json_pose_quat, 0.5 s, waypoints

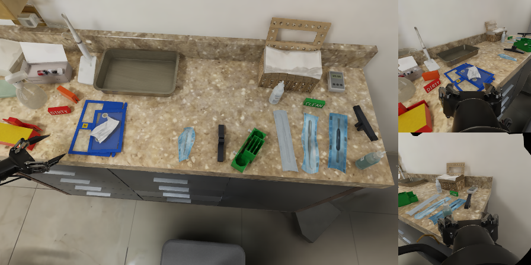R 475 -613 96, 78 45 -43, 50 -87 -1, 88. L 443 512 93, 73 -50 -47, -61 -79 -10, 88. Camera 176 24 821, 43 3 -90, 8 -100 0
{"right": {"position": [0.475, -0.613, 0.096], "rotation": [0.143, -0.817, -0.214, -0.516], "gripper": 0.088}, "left": {"position": [0.443, 0.512, 0.093], "rotation": [0.124, 0.802, -0.303, 0.500], "gripper": 0.088}}

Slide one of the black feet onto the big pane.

{"right": {"position": [0.540, -0.604, 0.093], "rotation": [0.113, -0.873, -0.190, -0.435], "gripper": 0.070}, "left": {"position": [0.489, 0.495, 0.091], "rotation": [0.107, 0.817, -0.378, 0.423], "gripper": 0.083}}
